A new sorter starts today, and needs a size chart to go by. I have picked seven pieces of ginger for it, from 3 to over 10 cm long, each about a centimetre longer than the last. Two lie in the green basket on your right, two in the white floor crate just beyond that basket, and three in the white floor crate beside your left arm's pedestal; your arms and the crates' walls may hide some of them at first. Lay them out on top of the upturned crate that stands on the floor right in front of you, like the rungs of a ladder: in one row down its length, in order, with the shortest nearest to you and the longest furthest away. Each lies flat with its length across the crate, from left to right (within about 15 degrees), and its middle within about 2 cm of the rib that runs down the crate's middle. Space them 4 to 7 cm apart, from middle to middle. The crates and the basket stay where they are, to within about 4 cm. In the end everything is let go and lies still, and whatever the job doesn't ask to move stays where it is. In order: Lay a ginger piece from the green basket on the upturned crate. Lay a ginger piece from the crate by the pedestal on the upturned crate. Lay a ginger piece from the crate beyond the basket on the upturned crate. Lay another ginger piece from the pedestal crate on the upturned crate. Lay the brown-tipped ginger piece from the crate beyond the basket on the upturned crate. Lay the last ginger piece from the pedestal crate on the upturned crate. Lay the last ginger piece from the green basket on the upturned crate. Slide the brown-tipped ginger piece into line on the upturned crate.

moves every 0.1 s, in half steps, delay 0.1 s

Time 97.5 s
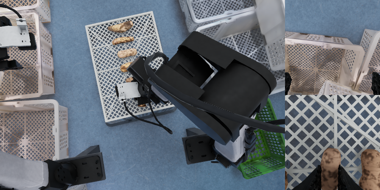C584 R488674270458591500478490597020 L401631294502600500522499403093

R503502496
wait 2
R509504498503486496490
R515508497509474496490
R515508497507476495490
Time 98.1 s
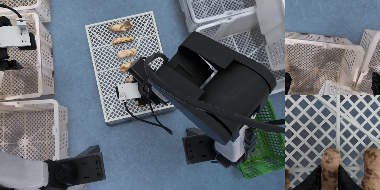C584 R489674270458591500476489597020 L401631294502600500522499403093

R513508496505484495490
R511506496501490496490
R511504498501494496490
R511504498499496496490
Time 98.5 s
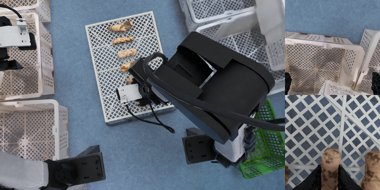C584 R489675269459591499469487594020 L401631294502600500522499403093

R511504498
R509504498
R507504497
R507502497
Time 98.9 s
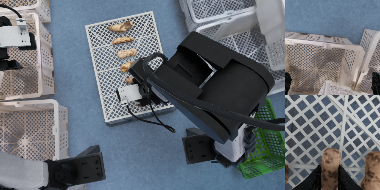C584 R490675269459591499467486593020 L401631294502600500522499403093

hold
hold
hold
R499498504500500500520
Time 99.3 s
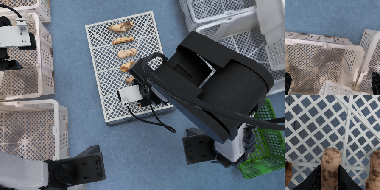C584 R491676269460592498467488593020 L401631294502600500522499403093

R497498504502500502520
R497498506502500502517
R495498505
R495498503
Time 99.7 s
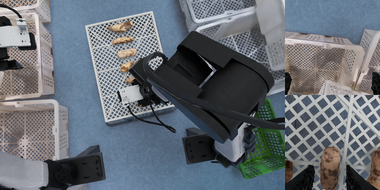C584 R491676269461592498467488594038 L401631294502600500522499403093

R495498503
R488478508503500505500
R482460511505500507500
R484422507505500507500
R489386502505500507500
R516360499504500503540
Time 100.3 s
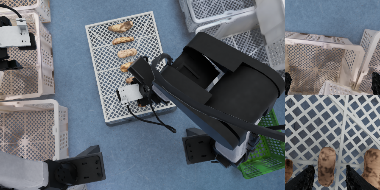C584 R489670270459591499467486593038 L401631294502600500522499403093

R549360491497500493540
R589394490492500478535
R609424492489498470516
R612450501489496463508
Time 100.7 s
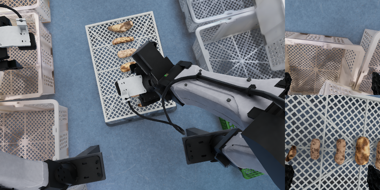C584 R494649274457590504469481593089 L401631294502600500522499403093

R604458507493492464500
R595460512496490467500
R593460513498490467500
R593458515498490469500
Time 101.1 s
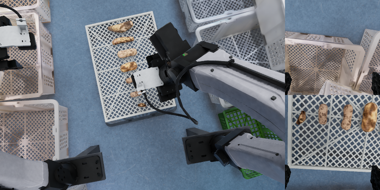C584 R509644277473596500467490594093 L401631294502600500522500403093

R592458519500492469500
R592456521499492471500
R590456521501492472500
R584456520500492476500
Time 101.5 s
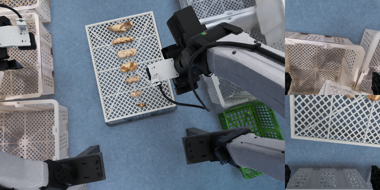C584 R522640282486599499465496594093 L401631294502600500522500403093

R565462510502492480500
R554464506501492486500
R546466505500492490500
R541466508501494492500
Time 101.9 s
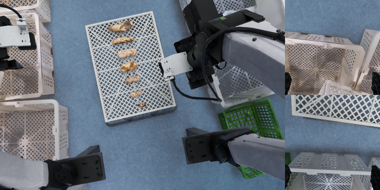C584 R532637285494600499464499593093 L401631294502600500522500403093

R535466509501496492500
R528468505501496494500
R524470502501496494500
R522472502
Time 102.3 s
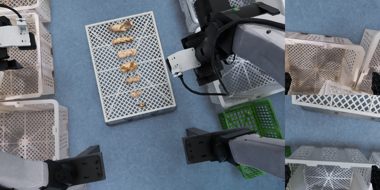C584 R537635288496600499463499593093 L401631294502600500522500403093

R522474500
R522472502
R518474501
R513476498
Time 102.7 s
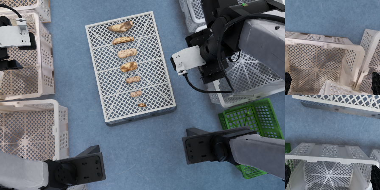C584 R540634289497600499462500593093 L401631294502600500522500403093

R507478495
R505478495
R505478495
R505478495
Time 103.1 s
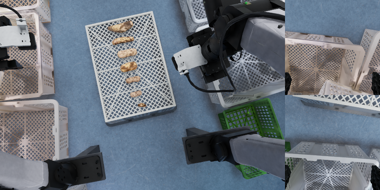C584 R540633289497600499462500592093 L401631294502600500522500403093

R505482497
R502488498
R502496498
hold
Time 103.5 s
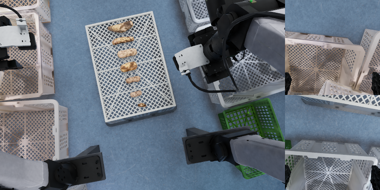C584 R541631288498600499461500592093 L401631294502600500522500403093

hold
hold
hold
R483508491502504500460
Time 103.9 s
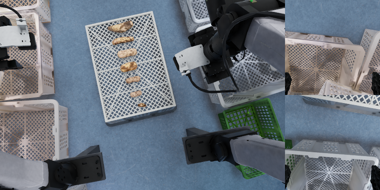C584 R541631288498600499461500592093 L401631294502600500522500403093

R470518478500510500460
R450530462500516502466
R437544447499520506486
R431550446500526510493
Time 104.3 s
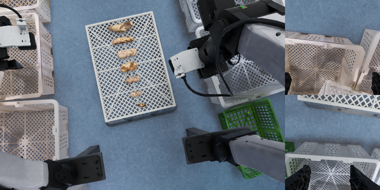C584 R537632285499600498463502593044 L401631294502600500522500403093

R426548451501530514500
R421546457503532519500
R416546458502532521500
R415548456502532523500
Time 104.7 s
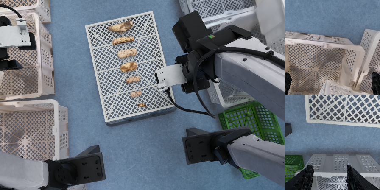C584 R529639275498600496472503596040 L401631294502600500522500403093

R413546455503532525500
R413548455501532525500
R413550455501532525500
R412550457501534525500
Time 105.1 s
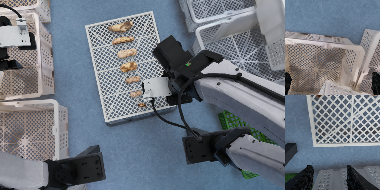C584 R518645267491600498482500598040 L401631294502600500522500403093

R420560459500530522500
R431564465499528518500
R442560475499524516500
R449550480499520514500
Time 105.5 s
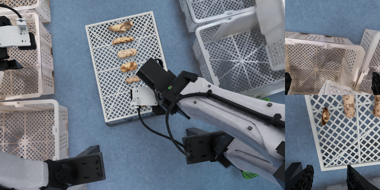C584 R509652261486599500492499600040 L401631294502600500522500403093

R454542483499516514500
R464536483500512512500
R476536485498510510500
R484536487499508508500
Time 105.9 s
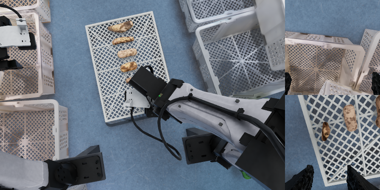C584 R503656260482598502498498600040 L401631294502600500522500403093

R488536488497504506500
R488536486497502506500
R488536486497502506500
R488534486497502506500
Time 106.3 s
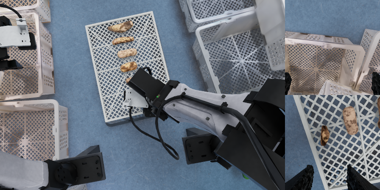C584 R502659260482598502501498600040 L401631294502600500522500403093

R490528486499500506500
R492522486499500506500
R493518484497500506500
R497518485
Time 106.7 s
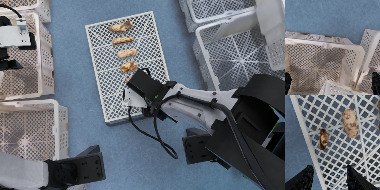C584 R501661260481598503501497600040 L401631294502600500522500403093

R497518483
R497518483
R497516485
R494508491
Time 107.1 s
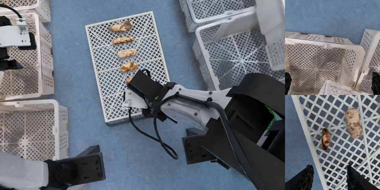C584 R502662259481598502501498600040 L401631294502600500522500403093

R492502499
R494500501
hold
hold
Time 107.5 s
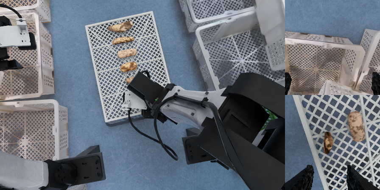C584 R501663258479598502501499600040 L401631294502600500522500403093

R504502499
R504502499
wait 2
R489506494500506498500
R478514490500512498500
R471522494502512500500
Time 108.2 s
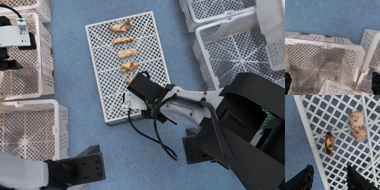C584 R501664257480598500502500600040 L401631294502600500522500403093

R465522514507512505500
R465520526511510508500
R464516530511508508500
R464514528511504508500
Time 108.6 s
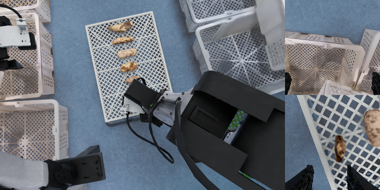C584 R500669254481598499506502600040 L401631294502600500522500403093

R466514528511504508500
R467514524511502508500
R469512525509502506500
R469512525509502506500
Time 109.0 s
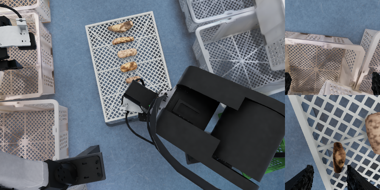C584 R499673254480598499507502600040 L401631294502600500522500403093

R469512525509502506500
R473506523509502506500
R476506522509500504500
R476506522509500506500
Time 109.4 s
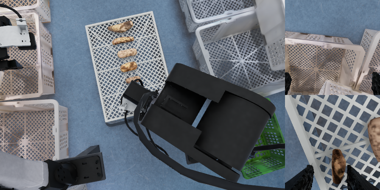C584 R497675255480598500507502600040 L401631294502600500522500403093

R476506520509500504500
R483504517508502501500
R487502514506502501500
R487502516506502501500
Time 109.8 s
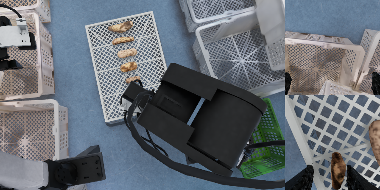C584 R497677255480598500507501600040 L401631294502600500522500403093

R487504516506502501500
R487502516506502501500
R487502516506502501500
R487504516506502501460
R487504516506502501460
R490502512504500501483
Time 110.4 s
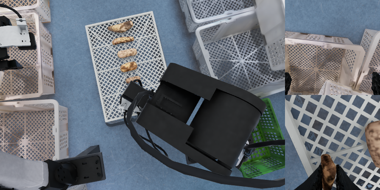C584 R497677256480598502507500600015 L401631294502600500522500403093

R492502509502500500486
R490502508502500500486
R490502508502500500486
R490502508
R492502509
R492502509
R492502509
R490490508
R491478506
R491472506502490500490
R489464506504478501490
R485464505504466501490
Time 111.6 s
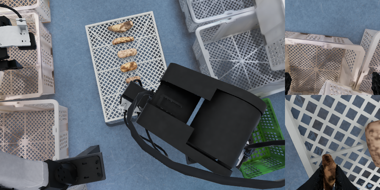C584 R497676255480598502506500600014 L401631294501600500522500403093

R481468505504456503490
R481480503502456502490
R486490501500458502490
R487492502500470502490
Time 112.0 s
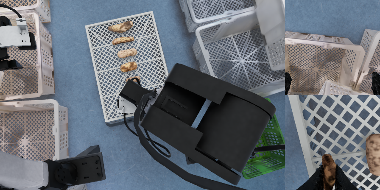C584 R495674256479598500489498599014 L401631294501600500522500403093

R494498499498480500490
R503506496498488498490
R505508497496492497490
R502508498498494498490
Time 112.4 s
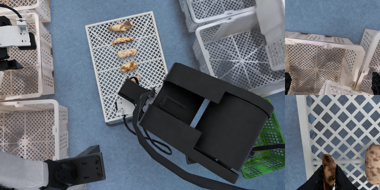C584 R494675256479598498480498598014 L401631294501600500522500403093

R500504500
R496502501
R495500503
R495498505
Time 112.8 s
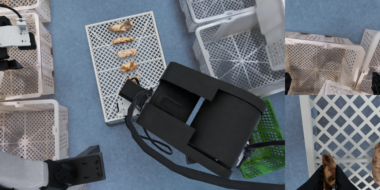C584 R495676255481598497480499598014 L401631294501600500522500403093

R495496505
R495496505
R493496505
R493496503
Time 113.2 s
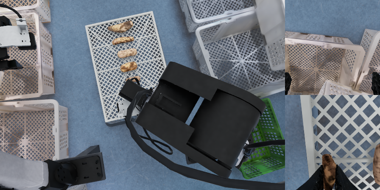C584 R495676255481598497479499598014 L401631294501600500522500403093

R493496503
R495498503
R498498502
R498498502
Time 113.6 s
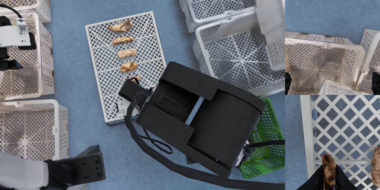C584 R495676255480598497477499597014 L401631294501600500522500403093

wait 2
R498498502500502502520
R498498502500500502520
R500498502500500500516
hold
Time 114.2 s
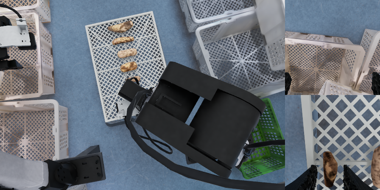C584 R495676255480598496477499597033 L401631294501600500522500403093

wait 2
R493480507501502504500
R486460510503502507500
R488422508503500507500
R498394502
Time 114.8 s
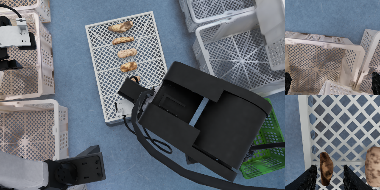C584 R493673256477597498478497597033 L401631294501600500522500403093

R529376506499500496540
R560374507494500487540
R590398517492500478540
R606424520491498474522
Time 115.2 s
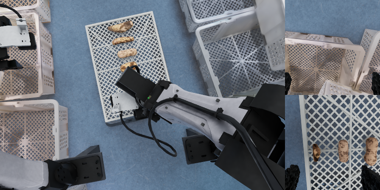C584 R492652262471596503480491598077 L401631294501600500522500403093

R613456517489496470511
R609470514489494470500
R601472517493492472500
R595468526497490475500
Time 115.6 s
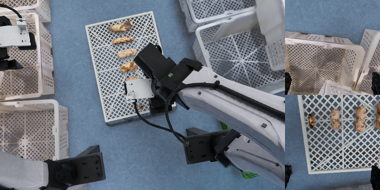C584 R506644268479598500482496598093 L401631294501600500522500403093

R592466531499490475500
R591466533499490475500
R592468531498490477500
R592468530498490477500
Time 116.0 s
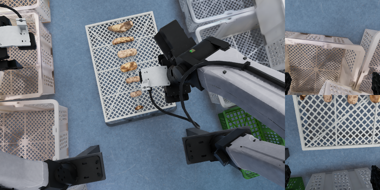C584 R518640276487599501482497598093 L401631294501600500522500403093

R589468527498490479500
R565474512497490481500
R557476509497492485500
R554478506494492487500
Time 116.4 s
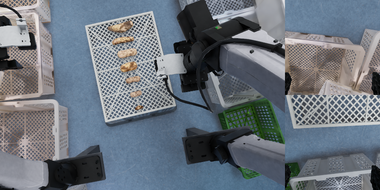C584 R528636283492600502480496598093 L401631294501600500522500403093

R557478511496494487500
R550480507496494487500
R541486500494494489500
R536488494492496488500
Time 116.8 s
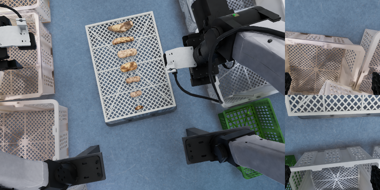C584 R534633287494600503479495598093 L401631294501600500522500403093

R532490494492496490500
R528494491492496490500
R529496489492498490500
R526496491492498490500
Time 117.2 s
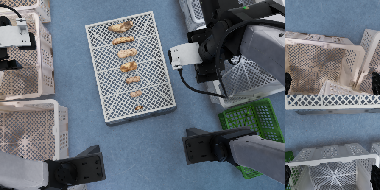C584 R537632289495600504478495597093 L401631294501600500522500403093

R528494493492498490500
R524496490491498492500
R519500485489498492500
R516504481489498492500
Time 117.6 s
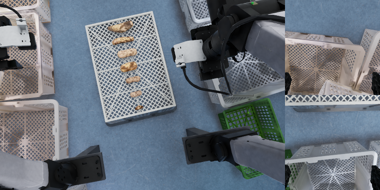C584 R539630291495600505478494597093 L401631294501600500522500403093

R514504480489498492500
R514504482489500492500
R514504482489500492500
R511504484489500492500
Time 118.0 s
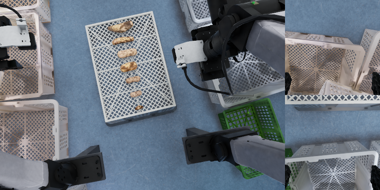C584 R540630290495600504477495597093 L401631294501600500522500403093

R508502487493500495500
R505502493
R503500496
hold
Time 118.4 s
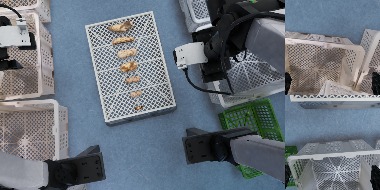C584 R541631288498600500477499597093 L401631294501600500522500403093

hold
hold
hold
hold
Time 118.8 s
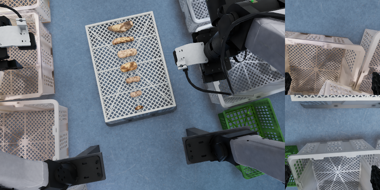C584 R541631288498600500477500597093 L401631294501600500522500403093

hold
hold
hold
hold
